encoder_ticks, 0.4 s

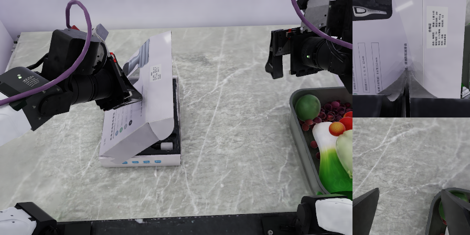R joints 1 67 61 -31 -9 -6, 338 -271 225, 79 17 -59, 21 -98 -1, 82. L joints -36 67 59 -30 2 -46, 264 82 214, 63 -47 -62, -4 -82 58, 0. Camera -124 5 701, 55 -2 -83, -4 -100 0
2060,2813,2745,1697,1947,1983,82,1633,2814,2715,1708,2066,1523,0

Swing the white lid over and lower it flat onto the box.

2060,2813,2745,1697,1947,1983,83,1464,3040,2698,1840,1780,1466,0
